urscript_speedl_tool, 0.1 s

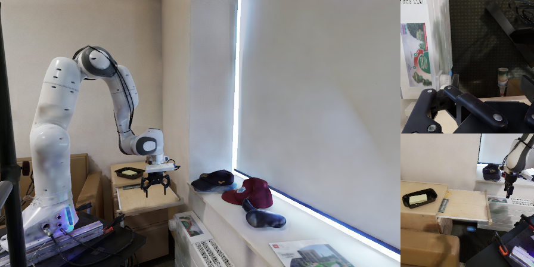R -223 455 972, 3 100 -9, -93 0 -36, 86. Camera 531, 0 13 99, 100 -1 0

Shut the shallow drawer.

speedl(in_tool([-0.086, 0.000, 0.189, 0.03, -0.05, -0.09]), a=5)
rq_move(0)
